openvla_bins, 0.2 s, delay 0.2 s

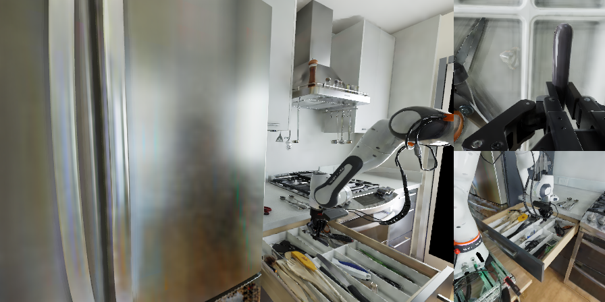R 476 458 883, -2 100 10, -91 3 -42, 16. Camera 450, 2 -100 -9

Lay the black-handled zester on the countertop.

128 128 128 128 128 128 0
